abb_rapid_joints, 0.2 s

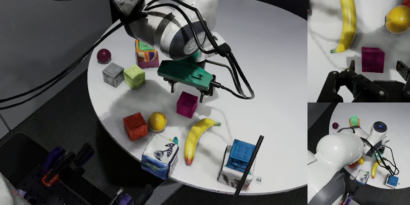R joints -7 26 -1 -123 0 148 -18, 557 -85 79, -3 0 -100, -18 98 0, 88. Camera 17 -341 754, 53 37 -77, 58 -82 0
MoveAbsJ [-7.4,26.1,-1.0,-122.9,-0.1,147.9,-18.5], vmax, fine, tool0;
g_MoveTo 88.2;

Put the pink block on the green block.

MoveAbsJ [-7.5,26.9,-0.7,-122.1,0.3,149.2,-18.7], vmax, fine, tool0;
